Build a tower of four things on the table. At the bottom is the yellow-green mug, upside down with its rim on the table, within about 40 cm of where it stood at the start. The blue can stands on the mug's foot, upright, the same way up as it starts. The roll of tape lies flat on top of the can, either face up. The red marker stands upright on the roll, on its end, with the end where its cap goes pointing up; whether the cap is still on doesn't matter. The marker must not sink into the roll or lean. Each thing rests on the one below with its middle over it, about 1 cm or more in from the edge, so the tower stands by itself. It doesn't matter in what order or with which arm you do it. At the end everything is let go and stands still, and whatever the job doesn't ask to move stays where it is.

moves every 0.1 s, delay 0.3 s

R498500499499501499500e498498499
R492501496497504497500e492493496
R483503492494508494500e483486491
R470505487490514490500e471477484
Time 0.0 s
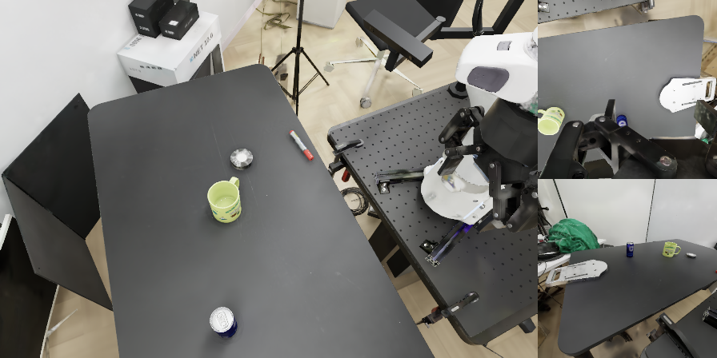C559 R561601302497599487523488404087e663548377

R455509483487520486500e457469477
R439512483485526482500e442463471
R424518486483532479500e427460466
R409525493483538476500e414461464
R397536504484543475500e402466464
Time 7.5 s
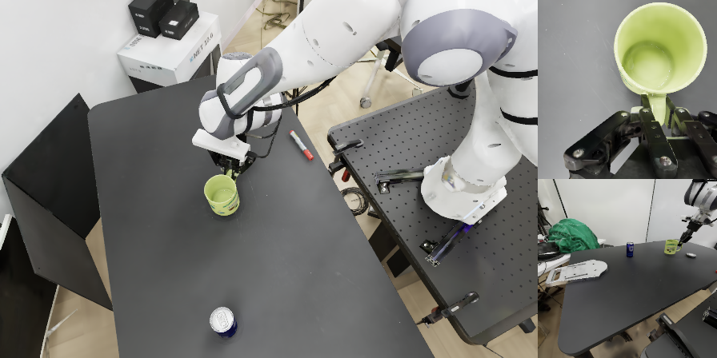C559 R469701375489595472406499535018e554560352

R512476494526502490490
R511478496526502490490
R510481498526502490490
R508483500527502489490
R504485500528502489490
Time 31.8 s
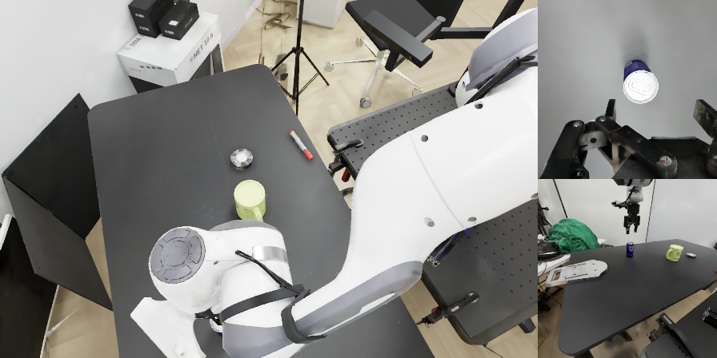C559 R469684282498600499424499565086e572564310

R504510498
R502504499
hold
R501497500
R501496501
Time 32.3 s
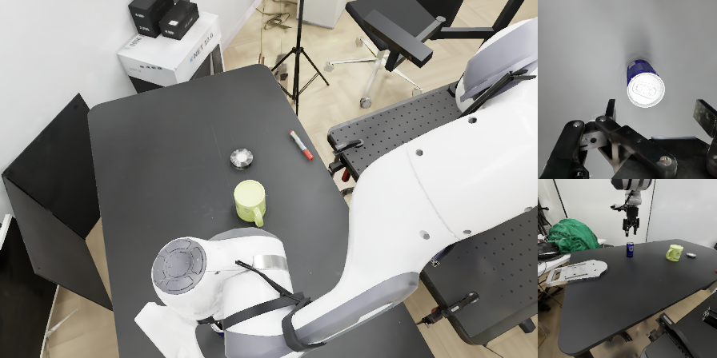C559 R470688281500600500426499567086e571566308

R501497502
R501497502
R501498502
R502498501
R502498501
R502498500
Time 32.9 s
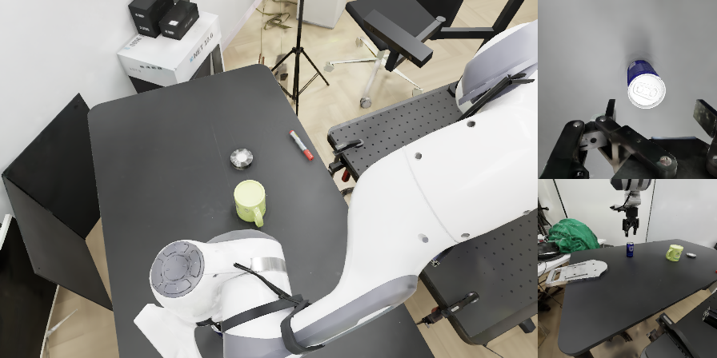C559 R470688281500600501426499567086e571566308

R502498500
R503506499
R503513498
R504525498
R503537498
R500542499500499501496
R497544500
R494538501500498502500
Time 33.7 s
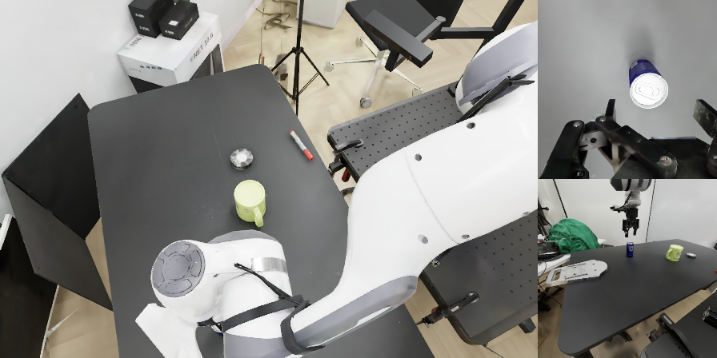C559 R471689281501600500427501568086e571567307

R492531501499498502500
R490523500499498503500
R489518499498498503500
R489513498498498503500
R490511498498498502500
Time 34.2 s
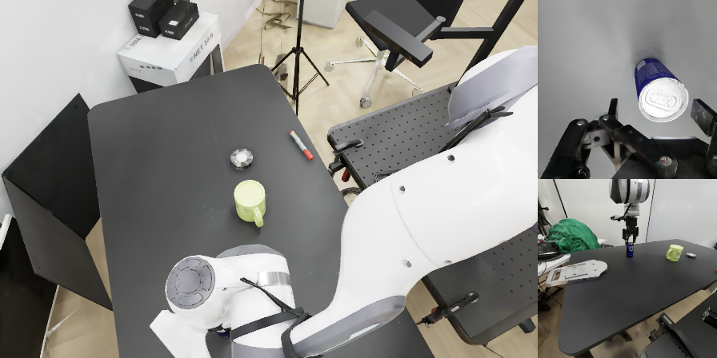C559 R473701281502600502427500568082e569572305

R490509498
R490509498
R491509498499498502460
R491509498499498502460
R492509499499499502460
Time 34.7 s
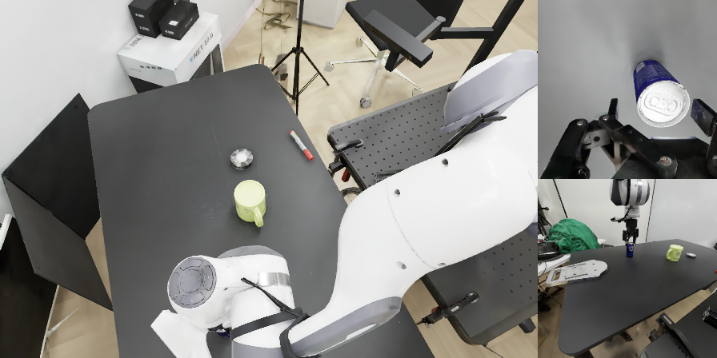C559 R473702281502600501427500568082e568573305

R494507499500499501460
R497504499500500501460
R499502499500500500460
R500502500500500500460
R501502500500500500460
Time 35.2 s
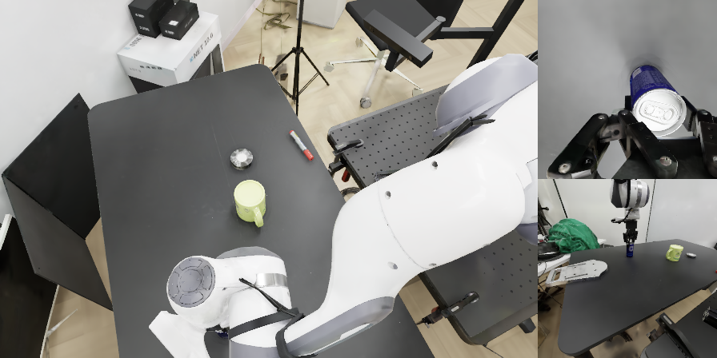C559 R471704281500600500426500567053e567574305

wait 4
R501494500
R501486500
R502476506
R502465512500501500490
R504458525500504500490
R508452536500506500490
R515453546501508499490
R520456550501509498490
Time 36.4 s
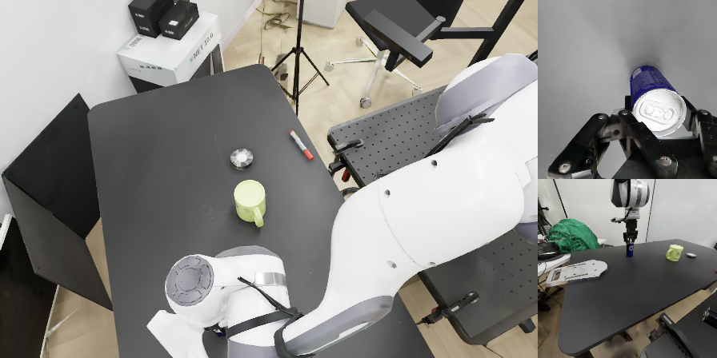C559 R469703282499600500426500567053e567574306

R523460551501509498490
R525463550501509498490
R525464550500509498490
R525465549500509498490
R524465549500509499490
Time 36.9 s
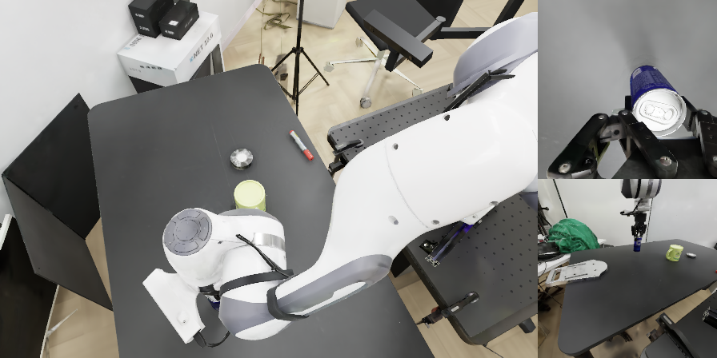C559 R468693297498600500433499575053e569565310

R523465549500509499490
R523465548500510499490
R523466547500510499490
R523466546500510499490
R523467546500510499490
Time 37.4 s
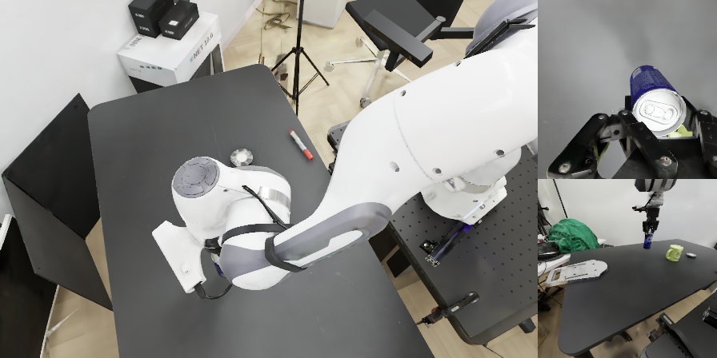C559 R472687315499600500442499582053e572558316

R523468545500511499490
R524469545499511499490
R524471544499511499490
R524473544499511499490
R524475544499511499490
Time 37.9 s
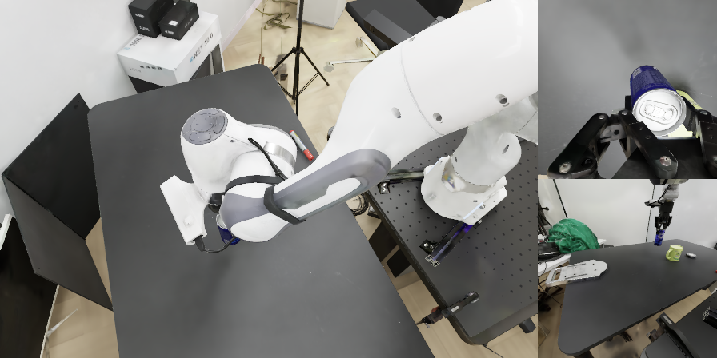C559 R474680333499600501452498588053e574551323

R523478544498511499490
R521482529498508499490
R519486527498506499490e513485517
R518489524498505499490e511488515
R516491524498504499490
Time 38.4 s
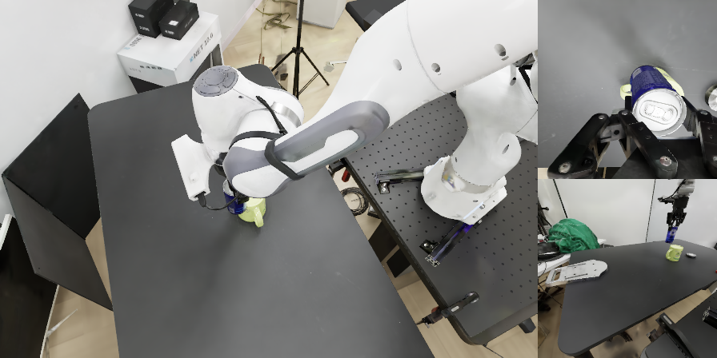C559 R477674350499600502463498593053e577547329

R515496520498502499490
R513499515
R511502511497501500490
R509502508497501500490
R507503504
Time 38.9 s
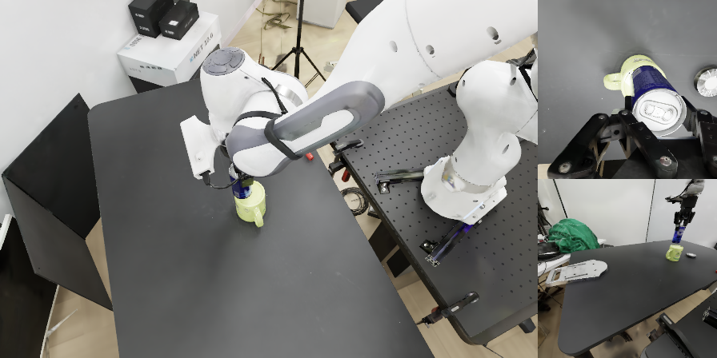C559 R480674360500600503468497595053e577546331

R506504501
R505505499
R505506499
R504504500
R504501500
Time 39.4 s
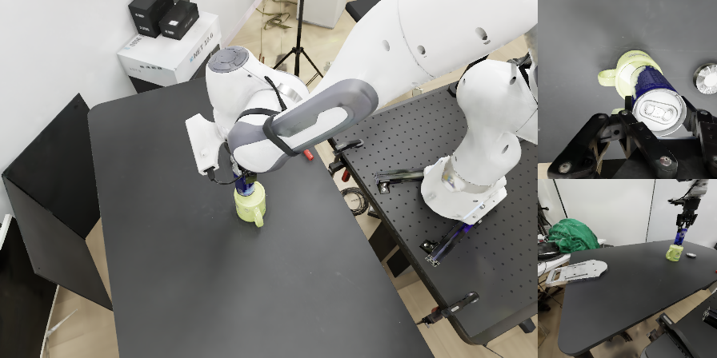C559 R482677363500600502468498595053e576546331

R504497500
R504495499
R503494499
R503494499
R503494498
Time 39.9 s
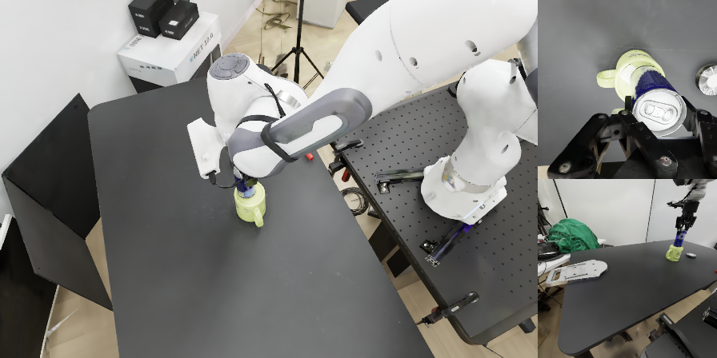C559 R482680363500600503468498595053e574548331

R504494498
R504495498
R504497499
R503498499
hold
hold
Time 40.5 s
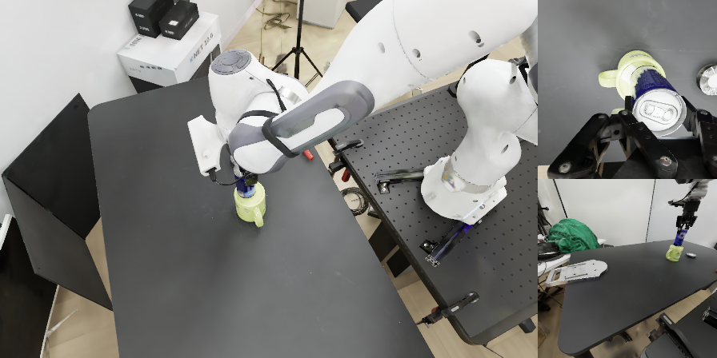C559 R482678363500600501469499595053e575547332

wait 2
R501502500
R502504499
R502505499
R502506499
R501507500
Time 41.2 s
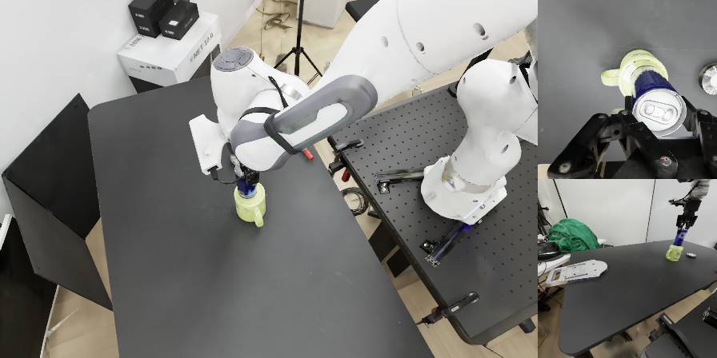C559 R483678362500600499469501595053e576546333

R500507500
R499507501
R497507500
R497506500
R496506500
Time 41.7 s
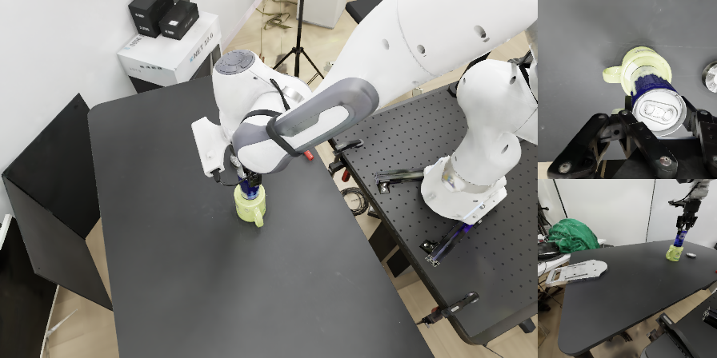C559 R484679362501600499468501595053e576546332

R496506500501500501534
R496506500501500501534
R496505501501500501534
R497505501501500500527
R499504502501500500518
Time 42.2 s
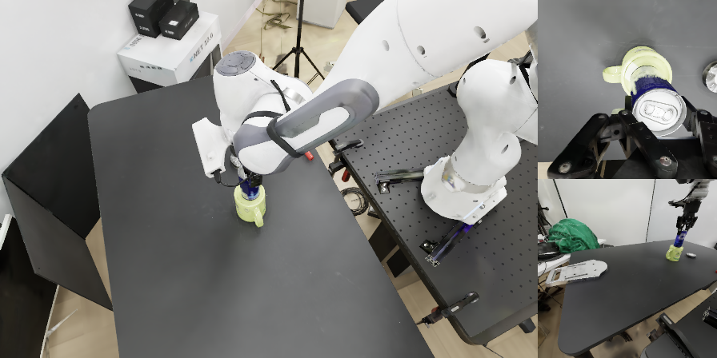C559 R484679362500600500468500595057e576546332

R499503502500500500509
R499502501
R499500501
hold
R498499500
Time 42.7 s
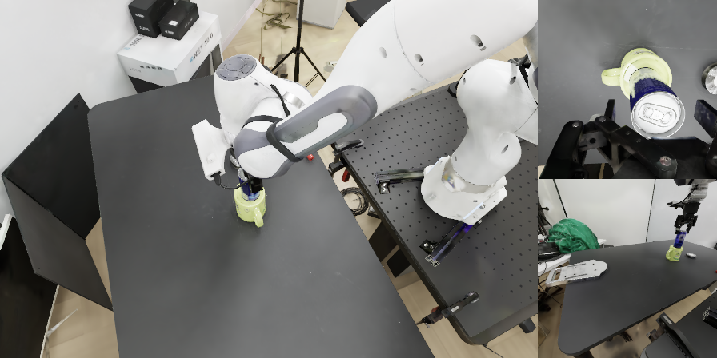C559 R484681362500600501468499595087e575547331

R498499499
R499499499
hold
R501492499
R501485499
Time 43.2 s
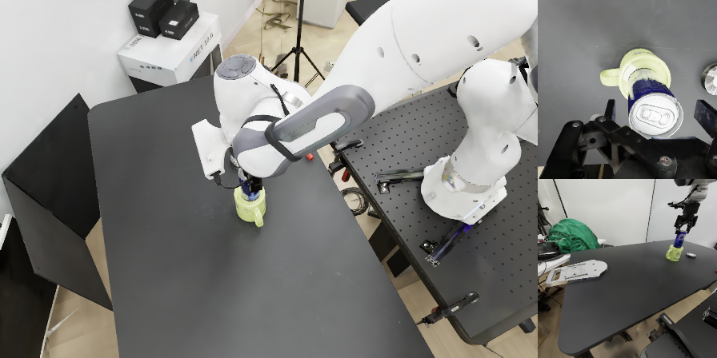C559 R484681362499600500468499595087e575547332

R501472499
R504460500
R506454503
R508453505499502498500
R507459515499504497500
R506464525499506497500
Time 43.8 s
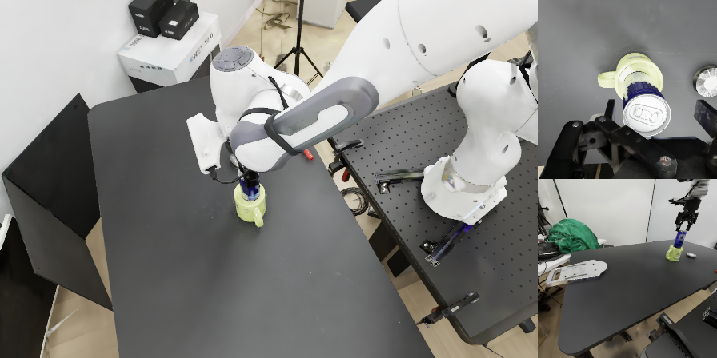C559 R481675363498600501467498594087e577545333

R504470533499507497500
R502474538500507497500
R500482541500507497500
R499489543500506497500
R499502542501506497500
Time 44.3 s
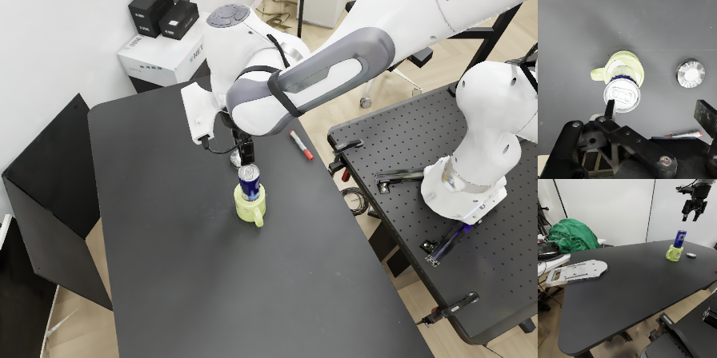C559 R479662371497600500471499596087e581541338

R497514540501506497500
R497528533501506496500
R496537528501506496500
R495543524502506496500
R494545522502505497500
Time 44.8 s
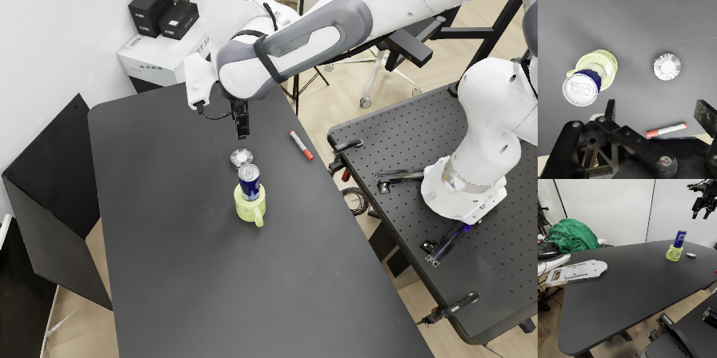C559 R478660387497600499480500598087e577543342

R493546521502505498500
R493546520502506499500
R493546520502506499500
R493545520502506499500
R493544519502505499500
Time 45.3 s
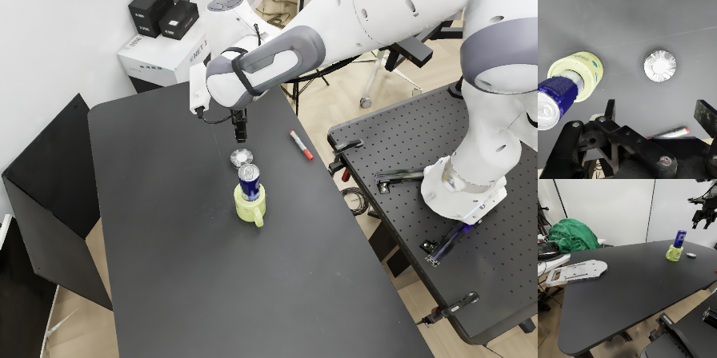C559 R477676395499600499487501599087e565551341

R493541518502504500500
R494533514502503500500
R494527511
R494522508
R495519506
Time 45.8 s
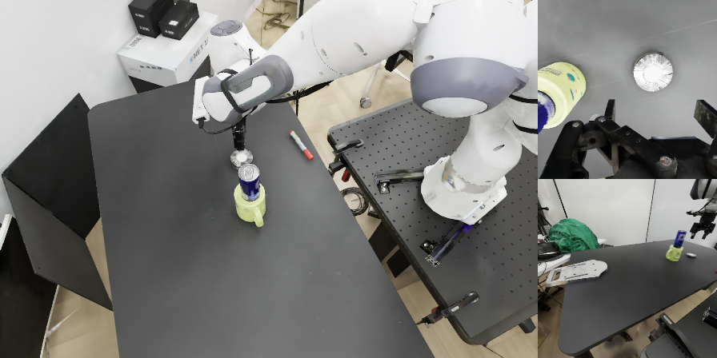C559 R476692401500600499495501600087e555561341

R496516506
R497514505
R497509505
R497508503
R497508503
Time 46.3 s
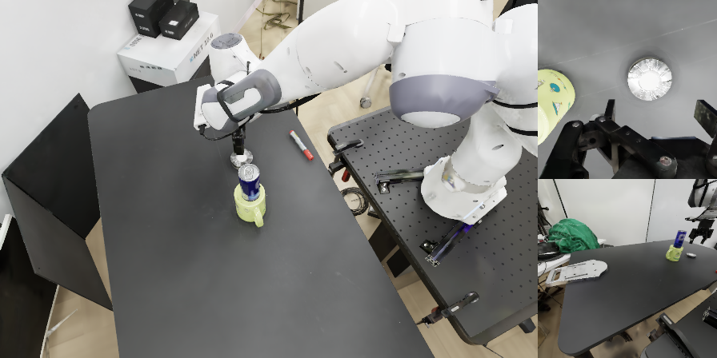C559 R475700404500600499496501600087e550567342

R498510502
R499511502
R499509502
R499506503
R498503503
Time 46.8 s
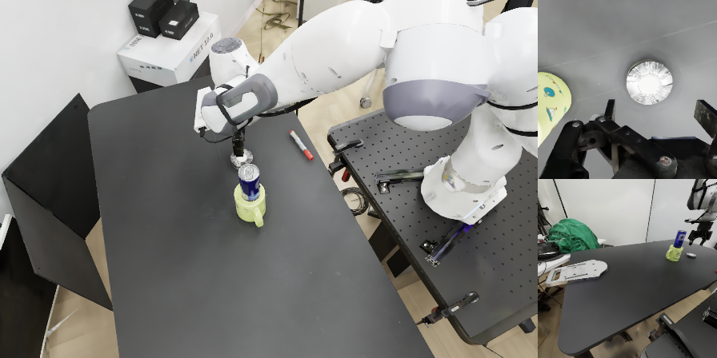C559 R475703404500600499496501600087e549569343

R498501502
R498501502
R499501502
R499501502
hold
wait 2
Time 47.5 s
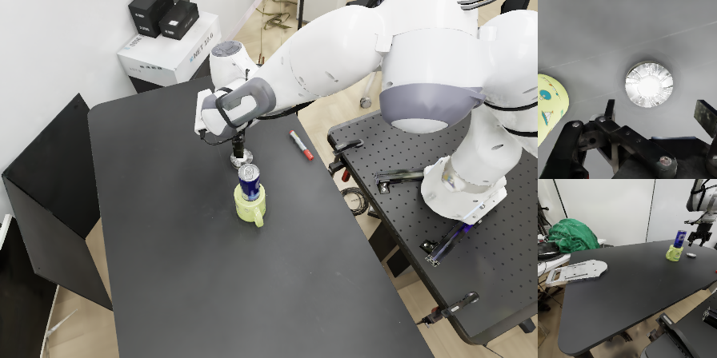C559 R475704404500600500496500600087e548570343

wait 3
R500507500
R500515500
R500528501
R500538502
R500541503
R500540503
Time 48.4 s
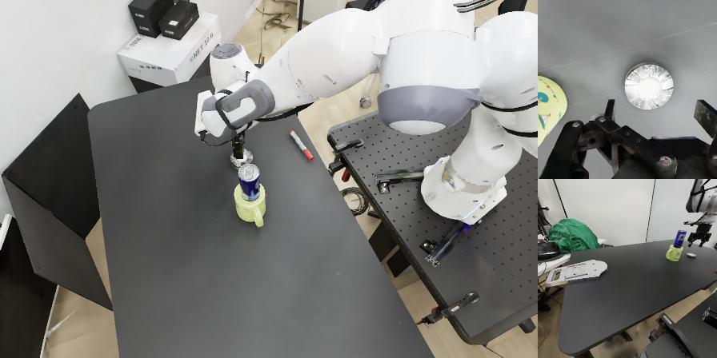C559 R475706404500600500496500600087e547572343

R498532503
R497524502
R496515502
R497510501
R497505501
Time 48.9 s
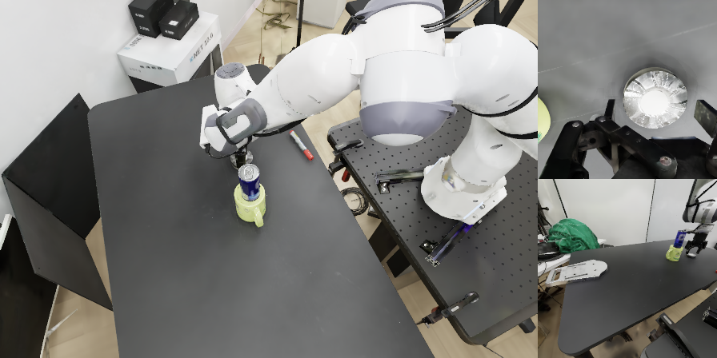C559 R476720405500600500496500600087e543579345

R498502500
hold
hold
R500500500500500500460
R500500500500500500460
